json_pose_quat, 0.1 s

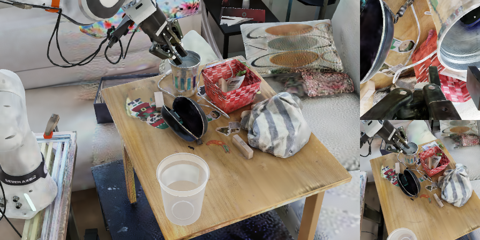R 462 173 156, 54 -14 -83, 51 84 20, 30. Camera 376 -894 867, 6 74 -66, 100 -9 -1
{"arm": {"position": [0.462, 0.173, 0.156], "rotation": [0.293, 0.285, 0.913, 0.016], "gripper": 0.030}}

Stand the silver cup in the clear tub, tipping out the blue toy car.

{"arm": {"position": [0.462, 0.171, 0.131], "rotation": [0.317, 0.284, 0.904, 0.024], "gripper": 0.031}}
